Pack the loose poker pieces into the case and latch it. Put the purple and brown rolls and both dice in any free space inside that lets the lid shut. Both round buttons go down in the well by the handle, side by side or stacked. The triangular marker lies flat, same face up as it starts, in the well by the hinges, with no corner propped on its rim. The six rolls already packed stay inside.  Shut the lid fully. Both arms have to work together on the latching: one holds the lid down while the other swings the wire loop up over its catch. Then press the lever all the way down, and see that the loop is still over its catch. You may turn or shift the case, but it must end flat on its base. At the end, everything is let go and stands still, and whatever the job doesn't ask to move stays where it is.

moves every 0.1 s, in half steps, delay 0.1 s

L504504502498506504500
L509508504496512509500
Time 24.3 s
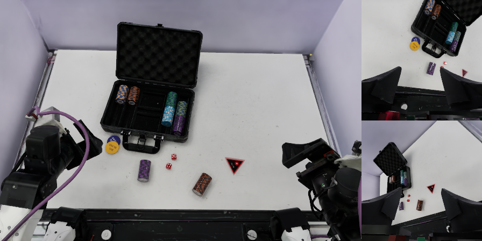C559 R578664326505533594578558476092 L435687338504560580588460525092

L521518508488530519500
L531528513483548529500
L546536516479570541500
L555536519480584548500
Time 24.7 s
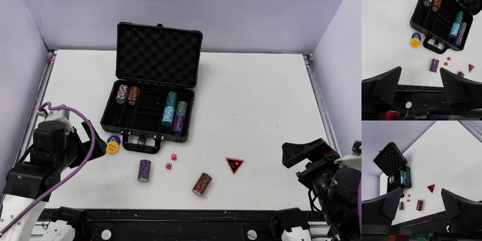C559 R578664326505533594578558476092 L438692339509567573593468518092

L563530518485596548500
L563524521489602548500
L563522521494604544500
L568524521495608540500
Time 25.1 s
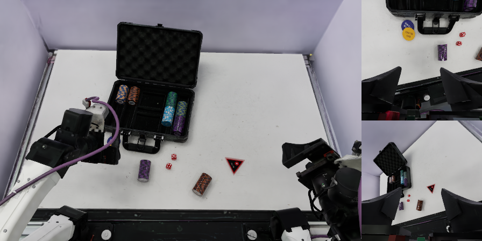C559 R578664326505533594578558476092 L449703341521584550596492473092

L570530517495610536500
L574528517498612530500
L576534514498614526500
L580538511496614521500
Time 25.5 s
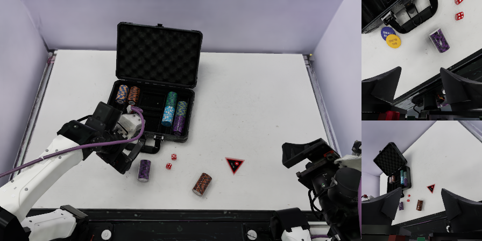C559 R578664326505533594578558476092 L457712340525592530574501433092

L581540507496612516500
L580542505496610512500
L572534503499596506500
L564526501499584502500
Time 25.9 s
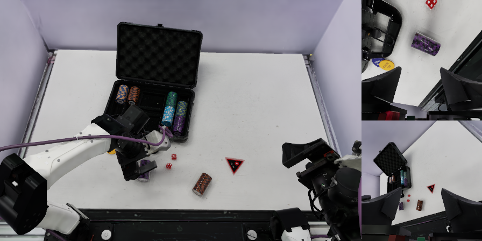C559 R578664326505533594578558476092 L469724338523597505526499403092

L551512505502562496500
L543502508503548495500
L531492509504530493500
L527486509504520493500
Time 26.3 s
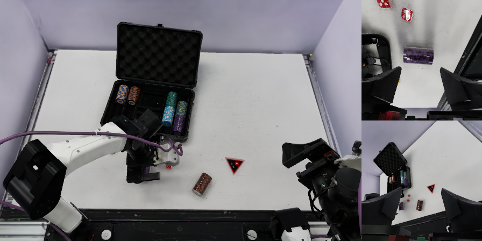C559 R578664326505533594578558476092 L473728337522598498502497400092

L522484509503514490500
L521484508502510492500
L520484505502508492500
L519484507502508492500
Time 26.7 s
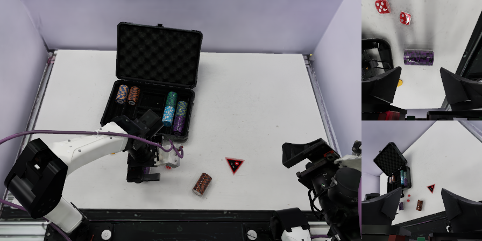C559 R578664326505533594578558476092 L474727338523597498499498400092

L515488505501506494500
L511492501
L504498497
L500500496
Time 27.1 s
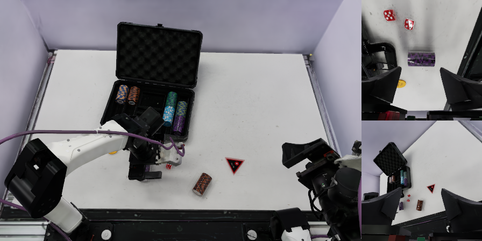C559 R578664326505533594578558476092 L476725339526597498497499400092

L497502496
L497502496
L497502496
L497500496
L496500498
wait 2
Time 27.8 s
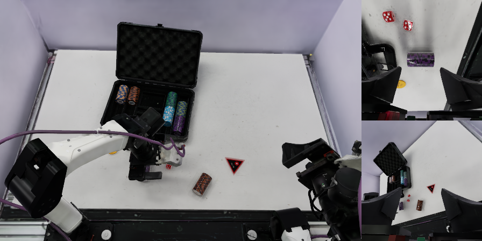C559 R578664326505533594578558476092 L476726338526597497496498400092

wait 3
L499510502
L501520503
L501536503
L501552503
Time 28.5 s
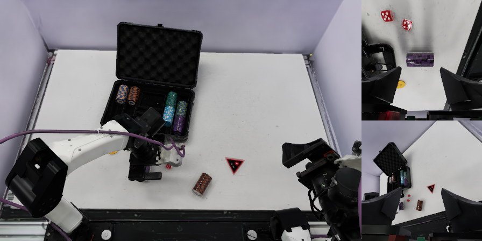C559 R578664326505533594578558476092 L476726339525597497496498400092

L498556499
L496554498
L497540501
L499532502
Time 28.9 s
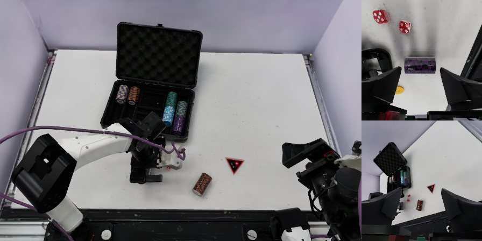C559 R578664326505533594578558476092 L476733339525597496496497400092

L498524499
L496520498
L496518496
L494516495
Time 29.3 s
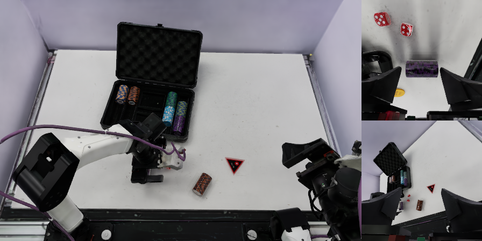C559 R578664326505533594578558476092 L477734339526597497496498400092

L492516494
L491516491
L492514494
L496508498
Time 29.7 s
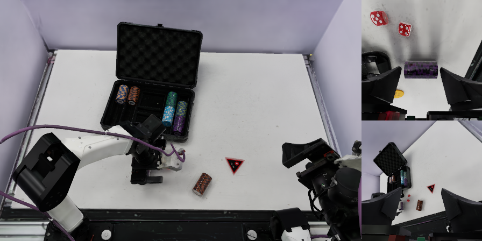C559 R578664326505533594578558476092 L476735339526597497496498400092

hold
hold
hold
hold
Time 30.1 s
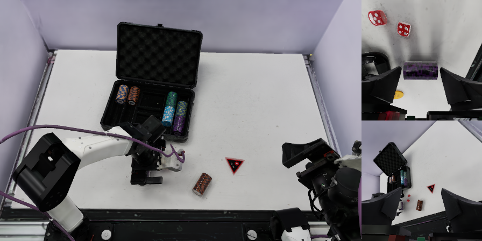C559 R578664326505533594578558476092 L476736339526597498496499400092

hold
L496500498499500502460
L498500499499500502460
L498500499499500502460
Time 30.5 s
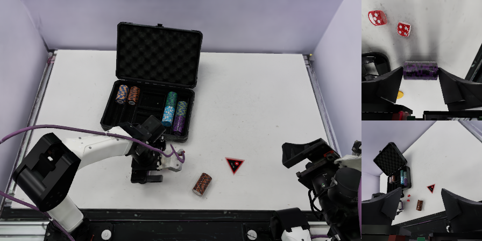C559 R578664326505533594578558476092 L476736339526597497496498400074

L498500499502500501460
L497500501501500503460
L498500499501500503460
hold
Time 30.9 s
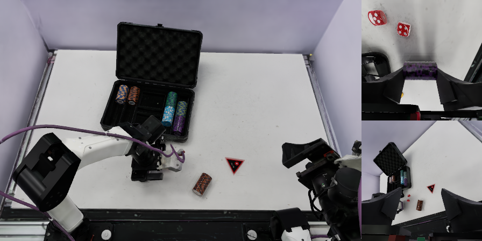C559 R578664326505533594578558476092 L476736339526597497496498400067

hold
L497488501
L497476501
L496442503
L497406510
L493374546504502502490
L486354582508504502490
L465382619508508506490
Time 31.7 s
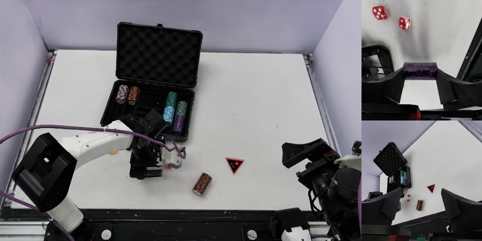C559 R578664326505533594578558476092 L476723343523597497496498400064

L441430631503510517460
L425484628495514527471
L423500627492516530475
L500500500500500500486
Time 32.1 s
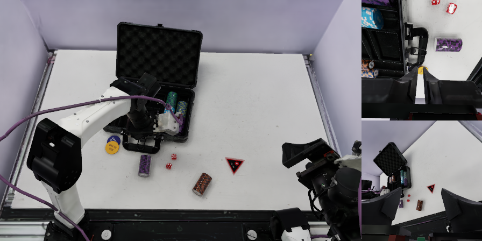C559 R578664326505533594578558476092 L470717364516599500496501400007

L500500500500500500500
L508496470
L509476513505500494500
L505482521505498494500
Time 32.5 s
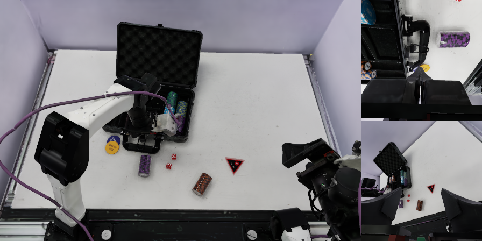C559 R578664326505533594578558476092 L468719363512599496495497400000

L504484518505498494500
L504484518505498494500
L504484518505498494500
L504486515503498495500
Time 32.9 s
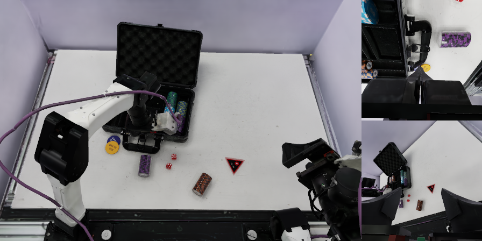C559 R578664326505533594578558476092 L468719365512599498495498400000

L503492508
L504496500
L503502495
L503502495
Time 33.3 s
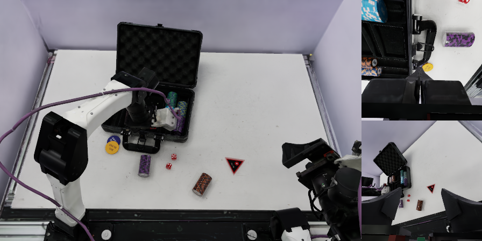C559 R578664326505533594578558476092 L468717367514599499496500400000

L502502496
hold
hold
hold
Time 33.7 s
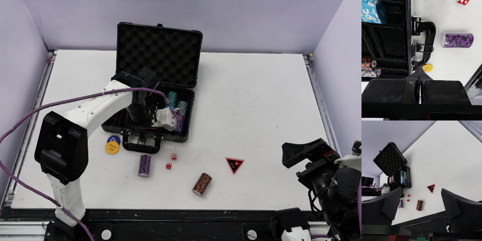C559 R578664326505533594578558476092 L468717366514599499496499400000

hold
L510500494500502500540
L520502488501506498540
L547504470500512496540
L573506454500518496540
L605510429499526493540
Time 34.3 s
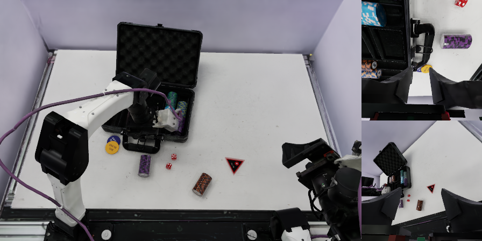C559 R578664326505533594578558476092 L472718364515599498491499400056

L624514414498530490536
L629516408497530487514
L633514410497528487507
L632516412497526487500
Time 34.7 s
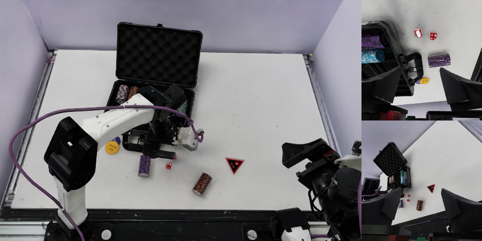C559 R578664326505533594578558476092 L490718353518598494474499404091

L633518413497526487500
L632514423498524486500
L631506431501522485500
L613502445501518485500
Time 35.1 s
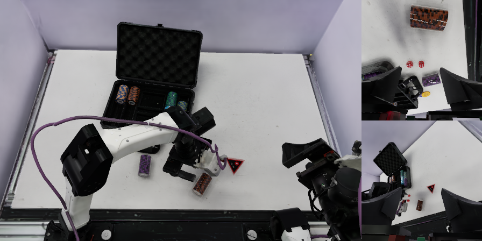C559 R578664326505533594578558476092 L509722338520597488457498410091

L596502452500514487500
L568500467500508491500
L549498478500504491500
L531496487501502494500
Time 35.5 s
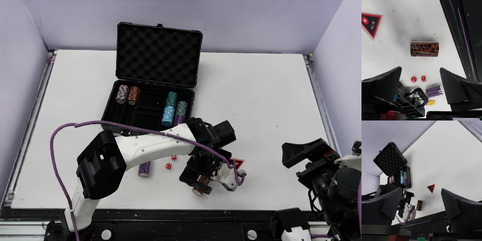C559 R578664326505533594578558476092 L522723331522596486448500414091

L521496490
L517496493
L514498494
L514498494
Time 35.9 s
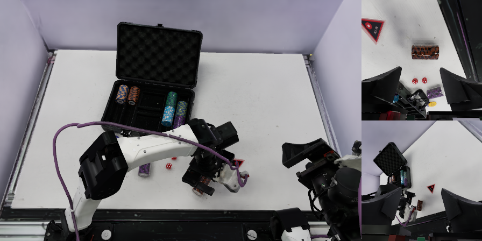C559 R578664326505533594578558476092 L523722331523596486447500415091

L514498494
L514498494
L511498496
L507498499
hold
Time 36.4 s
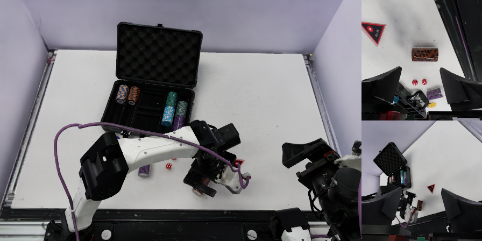C559 R578664326505533594578558476092 L525722330524596486448501415091

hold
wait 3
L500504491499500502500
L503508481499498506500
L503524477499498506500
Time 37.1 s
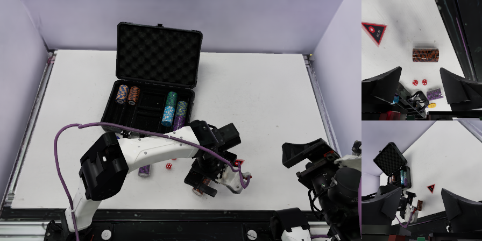C559 R578664326505533594578558476092 L525722330525596486448501414091

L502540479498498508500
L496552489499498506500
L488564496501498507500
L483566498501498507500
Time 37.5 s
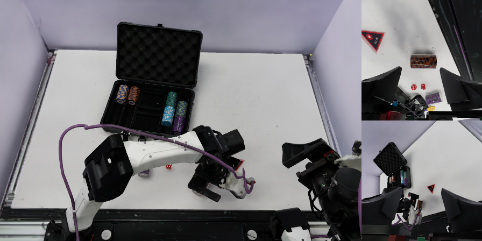C559 R578664326505533594578558476092 L528727327524596485448500414091

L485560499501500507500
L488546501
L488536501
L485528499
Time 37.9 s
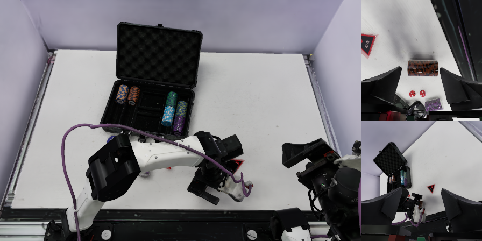C559 R578664326505533594578558476092 L528733327524596485448500414091

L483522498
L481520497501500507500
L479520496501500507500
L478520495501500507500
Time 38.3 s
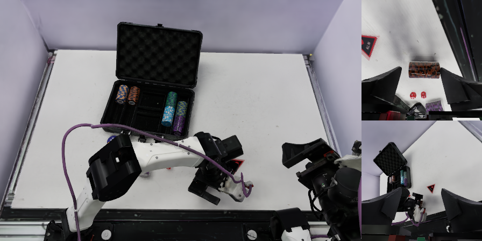C559 R578664326505533594578558476092 L528733327525596486448501414091

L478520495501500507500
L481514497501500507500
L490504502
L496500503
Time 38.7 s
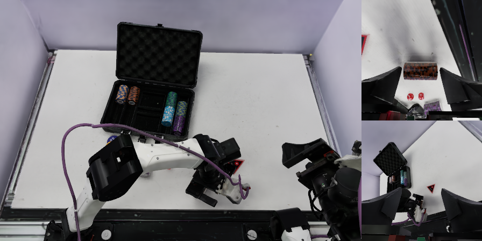C559 R578664326505533594578558476092 L526735326522596485449498414091

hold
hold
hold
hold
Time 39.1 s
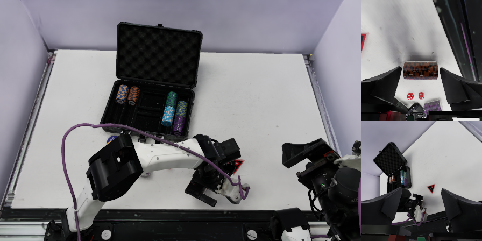C559 R577664326505533594578558476092 L525736327521597486449499414091

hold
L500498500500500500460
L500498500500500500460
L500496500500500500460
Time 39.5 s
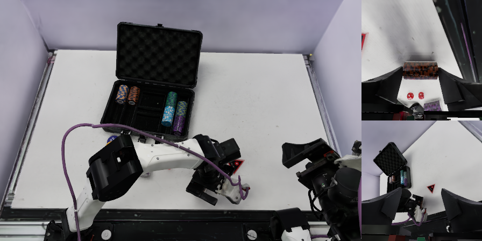C559 R577664326505533594578558476092 L525736327521597486449499414074

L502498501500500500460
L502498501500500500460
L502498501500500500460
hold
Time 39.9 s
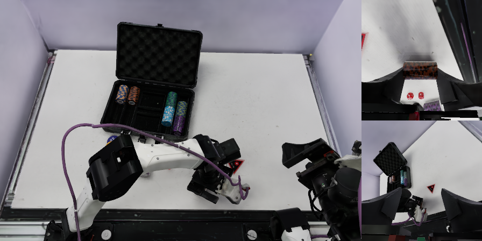C559 R577664326505533594578558476092 L525736326521597486449499414068

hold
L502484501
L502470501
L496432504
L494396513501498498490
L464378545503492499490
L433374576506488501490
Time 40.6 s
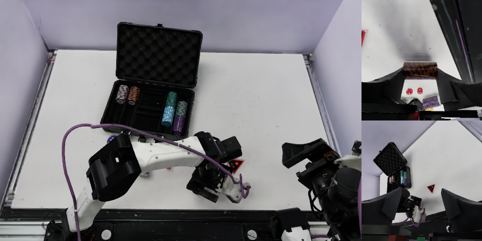C559 R577664326505533594578558476092 L525731326518597485449496414068

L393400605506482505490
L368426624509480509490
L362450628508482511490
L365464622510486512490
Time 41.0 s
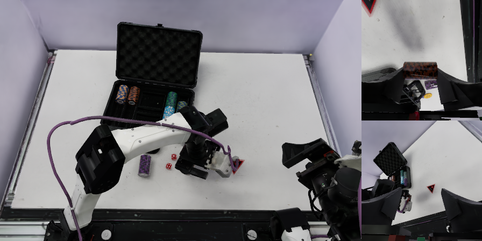C559 R577664326505533594578558476092 L509721344516598489461496408068

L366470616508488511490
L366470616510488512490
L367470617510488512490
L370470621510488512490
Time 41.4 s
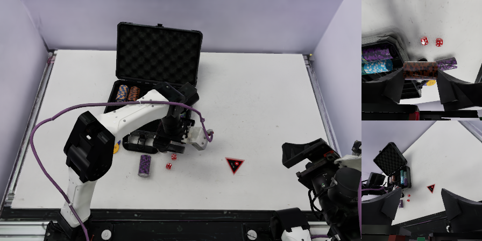C559 R577664326505533594578558476092 L488720362511599493472496404068

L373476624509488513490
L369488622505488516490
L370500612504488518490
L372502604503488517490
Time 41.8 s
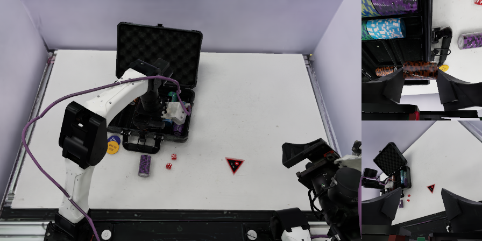C559 R577664326505533594578558476092 L470719383507600498482500402068

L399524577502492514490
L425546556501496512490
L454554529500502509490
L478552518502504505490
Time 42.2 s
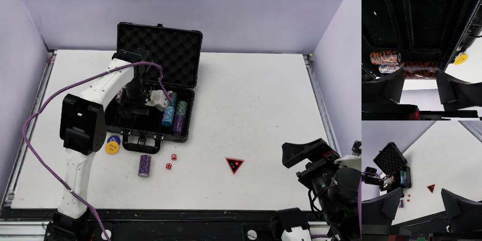C559 R577664326505533594578558476092 L457724392502600498489499401068

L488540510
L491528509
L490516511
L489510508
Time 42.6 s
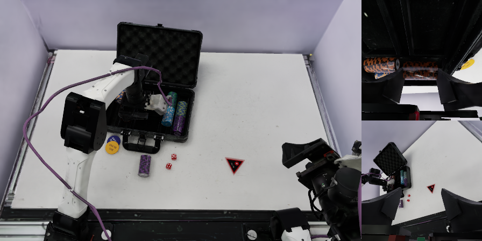C559 R577664326505533594578558476092 L457730393501600499488499401068

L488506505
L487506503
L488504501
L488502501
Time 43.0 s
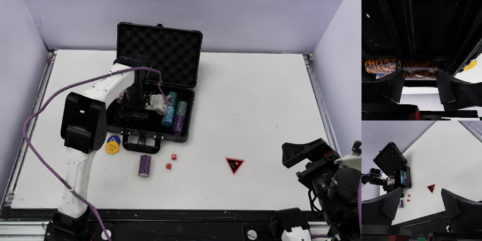C559 R577664326505533594578558476092 L457730394502600500487500401068

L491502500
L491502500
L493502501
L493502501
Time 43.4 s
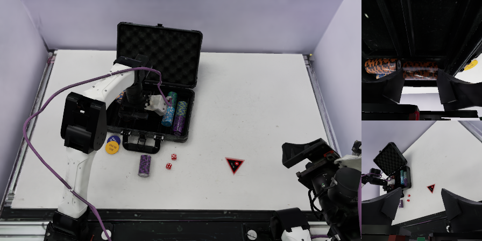C559 R577664326505533594578558476092 L457731394501600499486500401068

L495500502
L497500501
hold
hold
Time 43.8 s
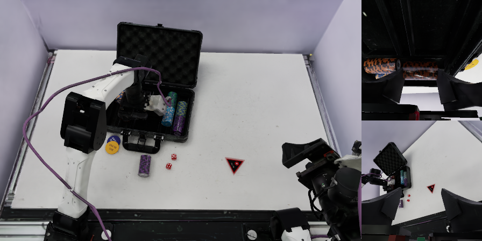C559 R577664326505533594578558476092 L456731394501600499486500401068

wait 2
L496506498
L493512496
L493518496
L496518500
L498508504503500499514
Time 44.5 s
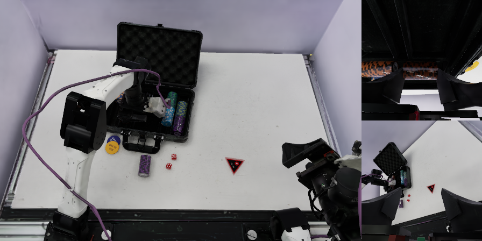C559 R577664326505533594578558476092 L456733393501600498486499401068

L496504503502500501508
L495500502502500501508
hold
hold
